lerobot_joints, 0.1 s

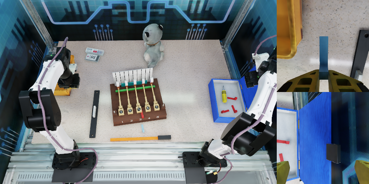R joints -35 83 85 -57 9 -40, 287 -537 261, 38 -45 -81, -5 -88 47, 80. L joints 5 99 80 -63 -1 1, 341 335 122, 12 3 -99, 6 -100 -3, 9. Camera -173 7 956, 50 0 -87, -1 -100 0
{"right_j1.pos": -35.1, "right_j2.pos": 83.4, "right_j3.pos": 85.5, "right_j4.pos": -56.9, "right_j5.pos": 8.9, "right_j6.pos": -40.4, "right_grip.pos": 86, "left_j1.pos": 4.8, "left_j2.pos": 99.2, "left_j3.pos": 79.9, "left_j4.pos": -63.2, "left_j5.pos": -0.7, "left_j6.pos": 0.6, "left_grip.pos": 9}

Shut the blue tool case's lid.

{"right_j1.pos": -35.1, "right_j2.pos": 83.5, "right_j3.pos": 85.5, "right_j4.pos": -56.9, "right_j5.pos": 8.9, "right_j6.pos": -40.4, "right_grip.pos": 86, "left_j1.pos": 9.6, "left_j2.pos": 102.4, "left_j3.pos": 85.8, "left_j4.pos": -63.6, "left_j5.pos": 0.8, "left_j6.pos": 6.1, "left_grip.pos": 0}
